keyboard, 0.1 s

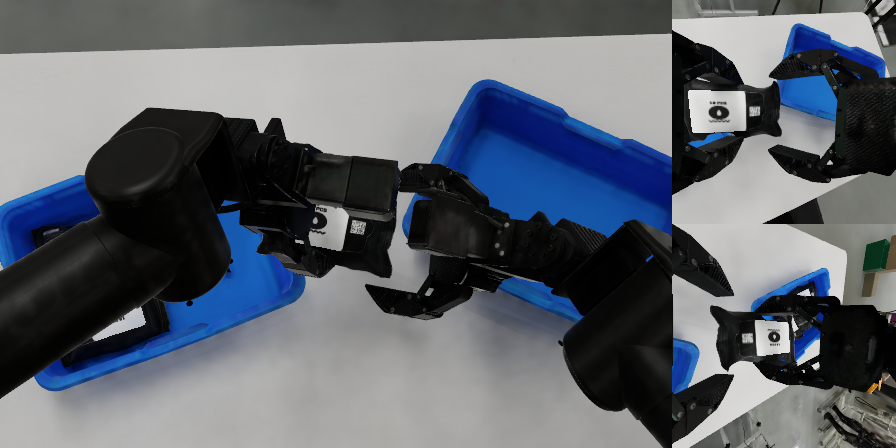R 39 860 295, -67 68 31, 20 -24 95, 103. L -3 857 305, 35 93 8, -21 16 -97, 72. Camera 1024, 0 94 34, 100 0 0

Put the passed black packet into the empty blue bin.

R> x34 L> x20
